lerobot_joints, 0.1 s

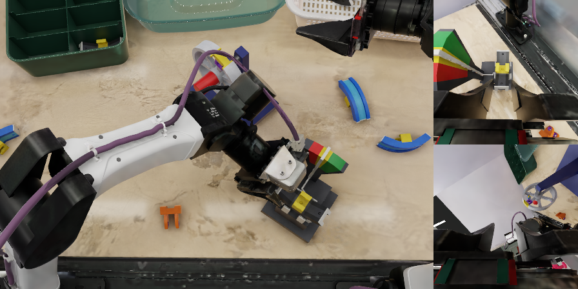R joints 3 93 82 -22 -58 83, 387 -120 317, 39 87 -29, -46 -9 -88, 54. L joints -50 114 79 -28 58 59, 181 -110 96, -50 -73 -47, -82 57 -1, 42. Camera -2 -2 848, 33 1 -94, 1 -100 -1
{"right_j1.pos": 2.9, "right_j2.pos": 92.9, "right_j3.pos": 81.8, "right_j4.pos": -22.0, "right_j5.pos": -58.5, "right_j6.pos": 82.9, "right_grip.pos": 63, "left_j1.pos": -50.1, "left_j2.pos": 113.6, "left_j3.pos": 79.2, "left_j4.pos": -27.8, "left_j5.pos": 57.7, "left_j6.pos": 59.3, "left_grip.pos": 49}

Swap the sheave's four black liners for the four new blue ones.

{"right_j1.pos": 2.9, "right_j2.pos": 92.9, "right_j3.pos": 81.8, "right_j4.pos": -22.0, "right_j5.pos": -58.5, "right_j6.pos": 82.9, "right_grip.pos": 63, "left_j1.pos": -50.1, "left_j2.pos": 113.6, "left_j3.pos": 79.2, "left_j4.pos": -27.8, "left_j5.pos": 57.7, "left_j6.pos": 59.2, "left_grip.pos": 46}
